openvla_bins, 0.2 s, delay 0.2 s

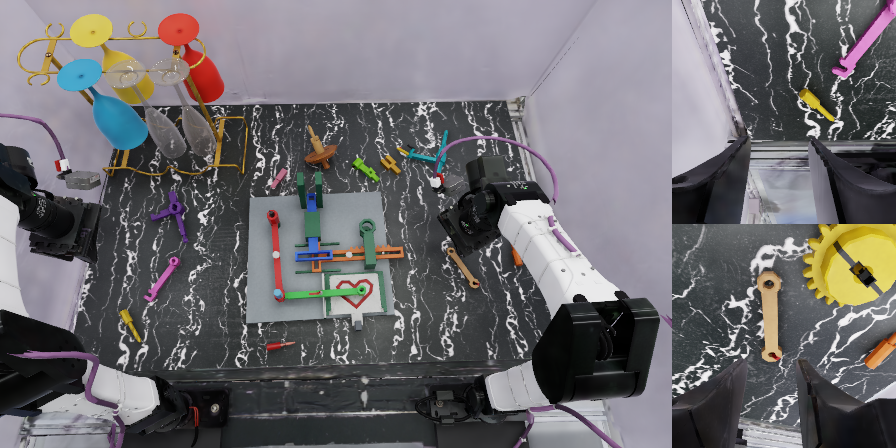R 286 49 794, -2 23 97, 87 -48 13, 36. L -488 59 694, -7 30 95, 99 9 5, 42. Camera 839, 1 -37 -93

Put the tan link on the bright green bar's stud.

128 132 138 126 128 127 102 128 128 128 128 128 128 120
